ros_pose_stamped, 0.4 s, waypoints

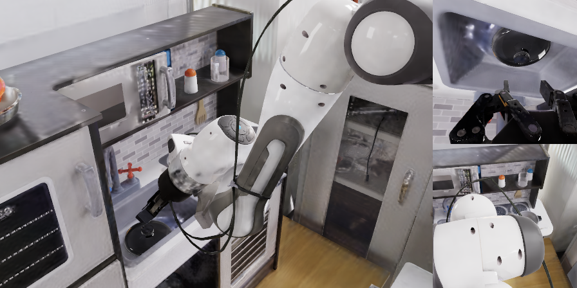R 671 105 99, 60 19 -78, -31 95 0, 53. Camera 82 531 737, 56 -63 -54, -75 -66 -1
pose: {position: {x: 0.6706, y: 0.1048, z: 0.0988}, orientation: {x: -0.148, y: 0.931, z: 0.051, w: 0.329}}
gripper: {position: 0.0533}

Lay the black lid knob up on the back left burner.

pose: {position: {x: 0.6751, y: 0.1074, z: 0.0378}, orientation: {x: -0.142, y: 0.931, z: 0.052, w: 0.333}}
gripper: {position: 0.0537}
